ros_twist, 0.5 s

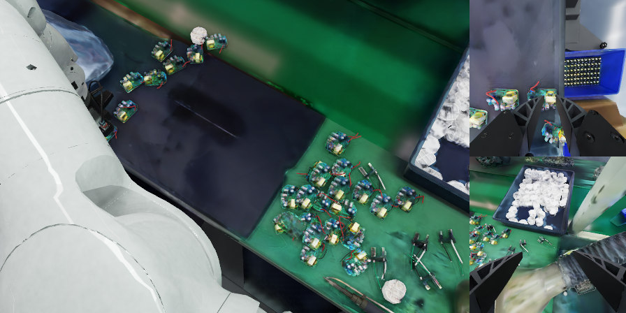R 357 -316 229, 53 14 -83, 25 -97 -1, 89. L 169 606 28, 1 0 -100, -100 2 -1, 30. Camera 39 141 805, 31 20 -93, 55 -83 0

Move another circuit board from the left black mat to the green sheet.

right_twist: {linear: {x: 0.000, y: 0.000, z: 0.000}, angular: {x: 0.00, y: 0.00, z: 0.00}}
right_gripper: {position: 0.089}
left_twist: {linear: {x: -0.002, y: -0.001, z: -0.007}, angular: {x: -0.01, y: 0.00, z: 0.00}}
left_gripper: {position: 0.030}
